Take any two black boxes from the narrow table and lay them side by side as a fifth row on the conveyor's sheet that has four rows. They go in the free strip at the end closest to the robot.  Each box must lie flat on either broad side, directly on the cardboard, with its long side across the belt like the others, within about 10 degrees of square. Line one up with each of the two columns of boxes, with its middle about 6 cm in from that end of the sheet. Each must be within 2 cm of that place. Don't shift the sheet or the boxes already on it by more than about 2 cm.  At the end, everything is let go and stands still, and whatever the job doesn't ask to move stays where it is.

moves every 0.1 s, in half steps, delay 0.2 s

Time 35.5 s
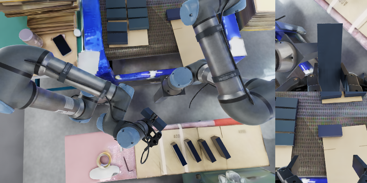C580 R570659407495588547599499511087 L522707255543587523448545428035

L466430612513478483490
L466428612515478484490
L464430615515480484490
L466428614515480486490
L464430613515480486490
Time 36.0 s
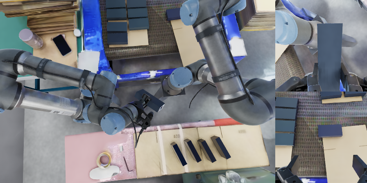C580 R570659407495588547599499511087 L514691280549578539467558426035

L466428612515478486490
L464428613516480488490
L464430613516480488490
L469438599516484490490
L474444584514484491490
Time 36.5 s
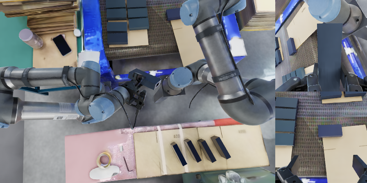C580 R570659407495588547599499511087 L507677303548569554483568429035

L486470546507492496490
L492486520
hold
hold
hold
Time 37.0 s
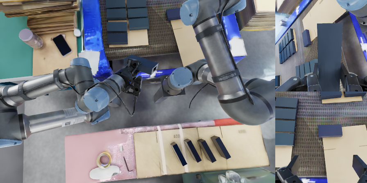C580 R570659407495588547599499511087 L503670313547564561490573432035

hold
L503500503
L515504513502498502490
L531508528502494502490
L547518547503490503490
L557526563503488503490
L565538580503488505490
L568548595506486507490
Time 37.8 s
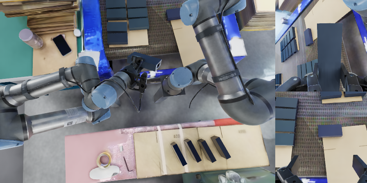C580 R570659407495588547599499511087 L511672321544563564492574433035

L567562610506484509490
L562574621506482509490
L552588632504480509490
L539600637504480509490
L523610640504478509490
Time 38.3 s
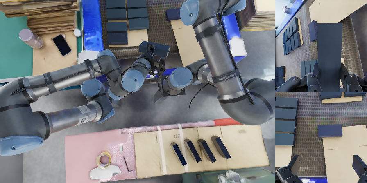C580 R570659407495588547599499511087 L526687348530562573497577436035

L505620640504478509490
L487626636504478509490
L471632627503480512490
L456630614503480512490
L444628600502480510490
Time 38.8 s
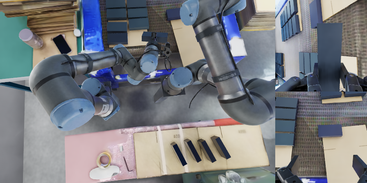C580 R570659407495588547599499511087 L526711376514561578501579438035

L437620586502482510490
L434612572500484508490
L433600558500486508490
L438586543499488506490
L447570528501490506490
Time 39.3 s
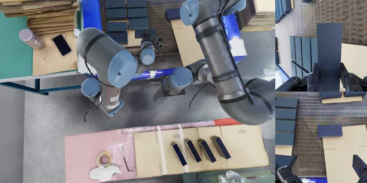C580 R570659407495588547599499511087 L513737396499561579504579439035

L459552519501492504490
L474532510500494502490
L486514503
L496504499
hold
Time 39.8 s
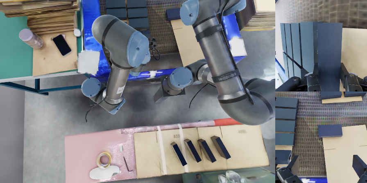C580 R570659407495588547599499511087 L505748400493560580506580440035

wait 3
L498502500
L498504502502500502490
L498506502
L500506502504500501490
L503504503504500501490
L503504503506502501490
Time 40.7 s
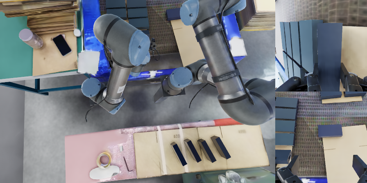C580 R570659407495588547599499511087 L504749401493559580506581441035

L501502504
L500504502504502501490
L501504504
L501506504504500501490
L503502503
